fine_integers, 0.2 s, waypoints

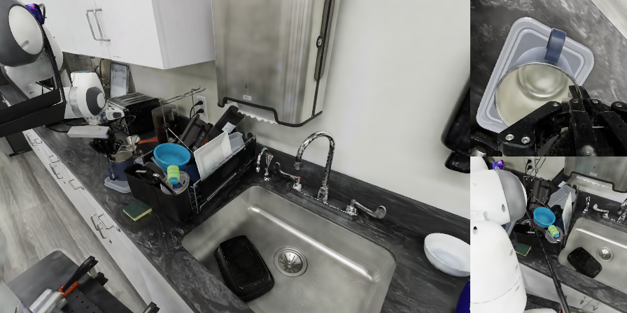R 495 415 258, 0 3 -100, -49 87 3, 5. Camera 71 -458 740, 73 46 -51, 52 -85 -3
49464,41460,25765,-7973,30355,461,537

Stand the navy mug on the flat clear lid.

49611,41307,25394,-7793,30102,155,3583
